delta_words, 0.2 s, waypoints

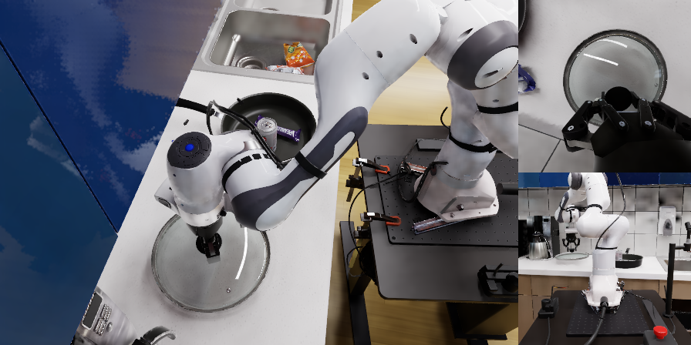R -111 806 398, -1 100 3, 29 3 -96, 59. Camera 898, 0 80 60, 100 0 0

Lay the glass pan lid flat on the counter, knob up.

R right 1 down 20 away 1 tipnear 2 ccw 1 tipright 1 close 40
